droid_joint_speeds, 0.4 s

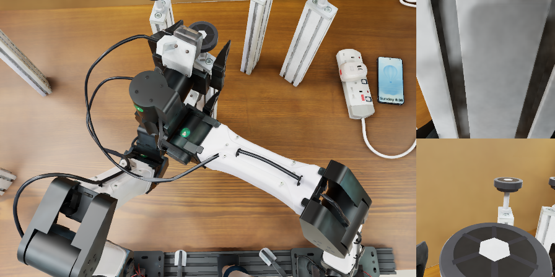R joints 56 113 94 20 84 -2, 401 42 364, 88 -47 0, -47 -88 1, 93. L joints -23 93 32 49 13 2, 392 42 176, 79 -58 -19, -58 -81 1, 61. Camera 28 32 911, 31 1 -95, -2 -100 -2

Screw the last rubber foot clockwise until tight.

[0.00, -0.01, -0.03, 0.10, -0.03, -0.07, 0.00, 0.00, 0.00, 0.00, 0.02, 0.00, 0.00, 0.53]
